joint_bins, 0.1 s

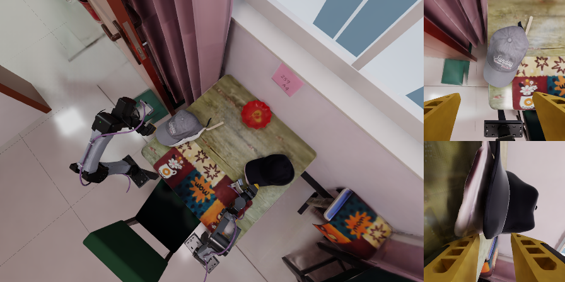R joints 11 122 38 68 12 -88, 471 -256 45, 96 -3 -26, 26 1 96, 37. L joints 14 76 98 -84 6 11, 269 356 316, 48 1 -87, 2 -100 0, 93. Camera 275 -113 1256, 16 18 -97, 73 -68 -1

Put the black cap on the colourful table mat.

128 128 128 128 128 128 101 128 128 128 128 128 128 255
